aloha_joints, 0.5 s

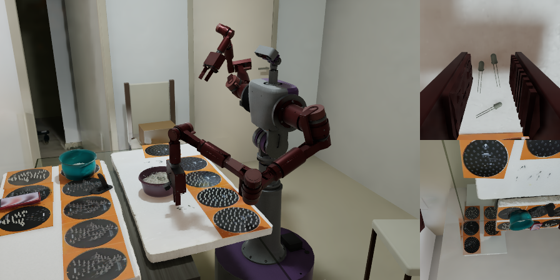R joints 131 24 -54 -116 135 109 -136, 189 -473 414, 59 6 -81, -1 100 6, 92. L joints 19 78 -28 -77 -66 108 -54, 553 221 40, -1 1 -100, -3 -100 0, 24. Camera 912 1606 832, -32 -88 -34, -94 34 0
[0.330, 1.358, -0.492, -1.342, -1.148, 1.886, -0.947, 0.26, 2.283, 0.421, -0.941, -2.028, 2.360, 1.905, -2.372, 1.00]

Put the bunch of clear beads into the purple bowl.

[0.358, 1.341, -0.495, -1.371, -1.136, 1.875, -0.971, 0.34, 2.283, 0.421, -0.941, -2.028, 2.360, 1.905, -2.372, 1.00]
